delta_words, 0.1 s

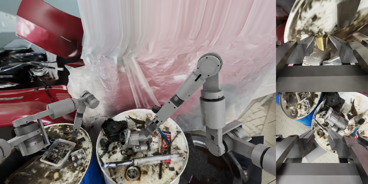R 48 466 367, -42 90 8, 60 21 77, 34. L -448 764 569, -40 91 -11, 26 0 -97, 39. Base. Camera 786, -1 58 82, 100 1 0

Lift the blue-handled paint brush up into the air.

R right 0 open 2 L tipaway 0 open 4
